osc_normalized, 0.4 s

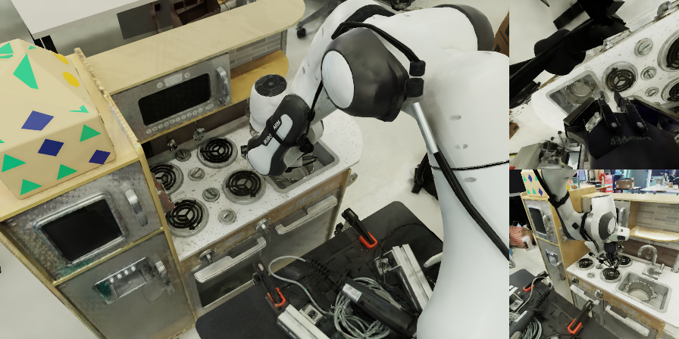R 631 -42 128, 16 -9 -98, 40 91 -1, 25. Camera 13 347 1006, 54 -31 -78, -50 -87 0

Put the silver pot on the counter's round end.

[0.158, -0.236, -0.187, -0.011, -0.011, -0.130, 0.29]
